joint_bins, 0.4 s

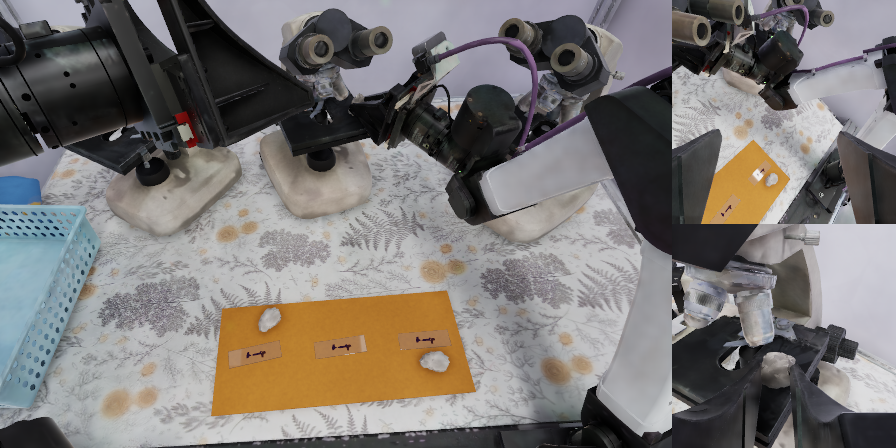R joints 18 113 52 72 -26 6, 468 -66 206, 69 70 19, 71 -70 0, 23. L joints -42 57 66 -15 13 -30, 217 42 398, 59 -80 -10, -67 -56 49, 87. Camera -47 -2 571, 61 -2 -79, -5 -100 -1

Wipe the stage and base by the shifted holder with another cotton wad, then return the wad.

141 113 104 137 142 127 0 128 128 128 128 128 128 255
